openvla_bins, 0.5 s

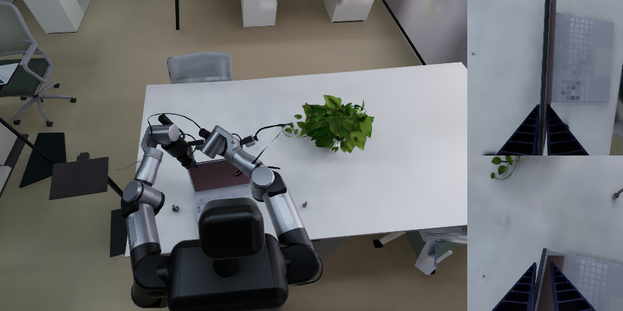R 58 12 1268, 50 19 84, 39 83 -41, 22. L -174 48 1253, 42 47 78, 23 78 -59, 12. Camera 1334, -3 -53 -85

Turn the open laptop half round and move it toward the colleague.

133 117 128 122 113 113 0 138 133 114 107 120 117 0
